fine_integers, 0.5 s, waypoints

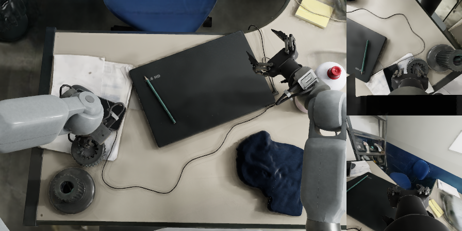R 636 -230 185, 77 44 -47, 61 -72 32, 88. L 394 222 28, 1 0 -100, -76 65 -1, 41. Camera 105 -4 1311, 27 1 -96, 2 -100 0
63618,-23037,18505,-23728,-11328,-15746,8806,39370,22198,2838,-13151,28444,-66,4138

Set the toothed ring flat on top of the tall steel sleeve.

63627,-23027,18491,-23722,-11341,-15773,8895,39154,22312,2738,-13244,28446,-12,0
